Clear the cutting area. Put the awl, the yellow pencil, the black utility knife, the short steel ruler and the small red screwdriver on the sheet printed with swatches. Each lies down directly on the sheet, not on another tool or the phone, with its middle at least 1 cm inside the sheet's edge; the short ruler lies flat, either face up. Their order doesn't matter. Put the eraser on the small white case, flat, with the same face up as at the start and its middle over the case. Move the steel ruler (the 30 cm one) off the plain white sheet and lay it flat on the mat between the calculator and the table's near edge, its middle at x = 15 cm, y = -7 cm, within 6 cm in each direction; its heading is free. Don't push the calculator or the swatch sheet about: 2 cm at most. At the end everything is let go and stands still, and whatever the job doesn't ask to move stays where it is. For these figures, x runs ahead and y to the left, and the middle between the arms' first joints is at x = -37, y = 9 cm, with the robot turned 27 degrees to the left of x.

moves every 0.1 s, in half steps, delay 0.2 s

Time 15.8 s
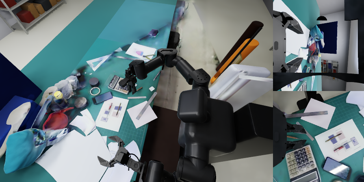C556 R493743406503599487425511565031e567669433 L448705289412524541542500591108e567737242

R552506560503516494500
R533510538501510496500
R516508514
R507504505
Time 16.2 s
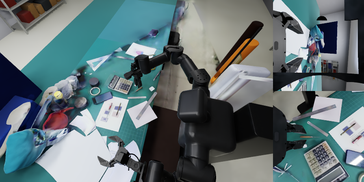C556 R508744425508599489439513578031e578666438 L448705289412524541542500591108e567737242

hold
hold
R499524492
R494548487
R500552482
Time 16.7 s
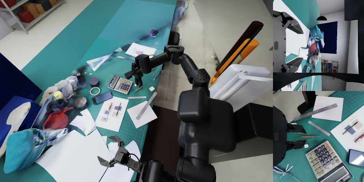C556 R509746426508599489440514579031e579667438 L448705289412524541542500591108e567737242

R502542488
R503528494
R503522494
R499512496500498500493
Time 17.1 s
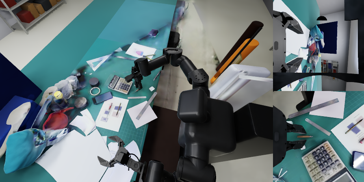C556 R509754424509599489440514579031e578671437 L448705289412524541542500591108e567737242

R499508496500498500493
R500504498500500500470
R499504496500500500473
R499502496500500500482
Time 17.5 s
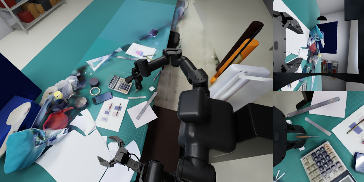C556 R509756424509599489440514579023e578672437 L448705289412524541542500591108e567737242

R500502498500500500490
R500502498498500500490
R500502498498500500490
hold
